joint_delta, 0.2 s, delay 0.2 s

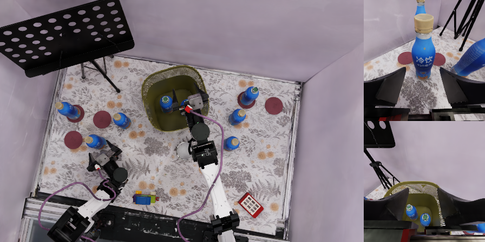R joints 26 121 123 0 0 1, 576 -26 398, 90 43 3, 43 -90 0, 76. L joints -30 87 23 45 -76 -20, 321 307 119, 68 73 -8, 73 -68 2, 87. Camera 300 -60 1547, 14 2 -99, 16 -99 0

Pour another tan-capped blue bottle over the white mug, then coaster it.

R498491471465493496511 L595736472849617602501
